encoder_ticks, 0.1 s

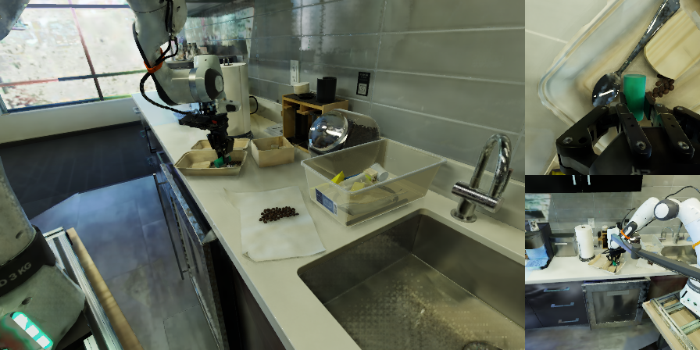R joints 22 45 7 -97 -14 141 39, 588 310 32, 1 -5 -100, 2 100 -5, 28. Camera 82 -434 418, 61 65 -46, 71 -70 -5
2296,2565,2130,943,1887,3649,2488,28

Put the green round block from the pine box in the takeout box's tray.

2300,2576,2123,960,1883,3648,2495,44
